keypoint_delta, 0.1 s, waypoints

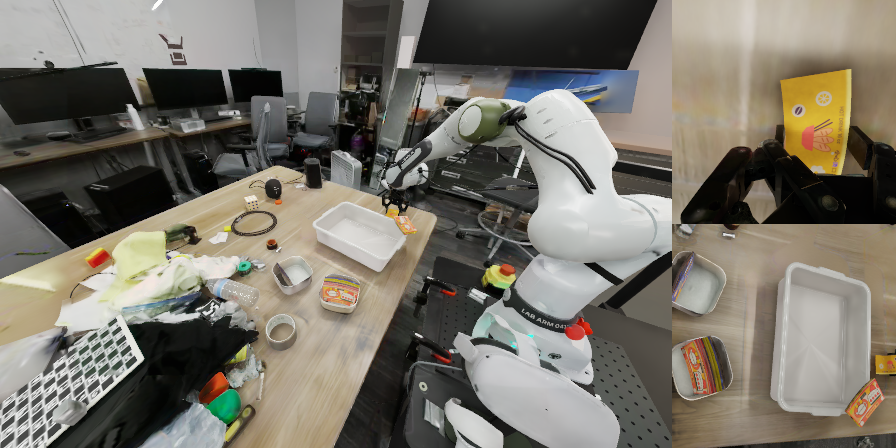R 325 640 985, 1 100 2, 89 0 -46, 58. Camera 657, 2 59 81, 100 -3 0

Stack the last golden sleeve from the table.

R501434475526500511471499479
